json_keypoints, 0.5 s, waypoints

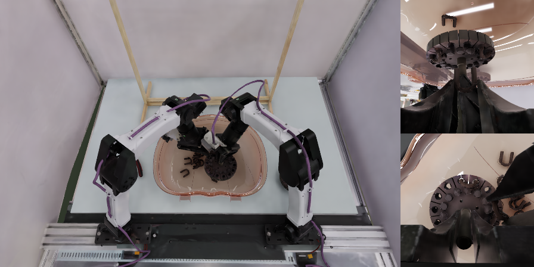R 241 -47 144, -47 52 -71, 76 65 -3, 15. L 269 -2 158, -11 -28 -95, 96 -29 -3, 30. Camera -160 -7 976, 52 3 -85, 1 -100 -4
{"right": {"points": [297.8, -109.0, 229.9, 228.0, -58.0, 144.8, 254.6, -35.3, 143.8]}, "left": {"points": [282.2, 31.8, 272.2, 292.8, -9.2, 157.1, 244.7, 5.4, 158.5]}}

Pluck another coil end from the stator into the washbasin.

{"right": {"points": [311.7, -105.9, 217.0, 254.8, -56.6, 123.0, 270.2, -43.8, 122.5]}, "left": {"points": [296.8, 86.2, 252.4, 295.3, 56.2, 135.8, 276.2, 62.0, 136.2]}}
